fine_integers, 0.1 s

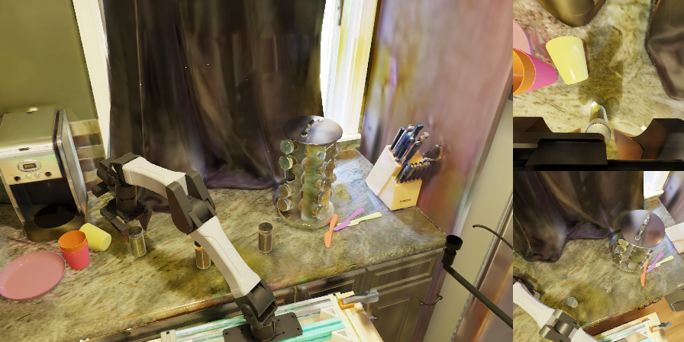R 386 281 85, 19 14 -97, 59 -81 0, 64. Camera -654 214 955, 80 -24 -55, -29 -96 0
38560,28060,8524,-28997,-9406,-3510,6355

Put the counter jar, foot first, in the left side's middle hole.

38551,28071,8518,-28986,-9381,-3511,6354
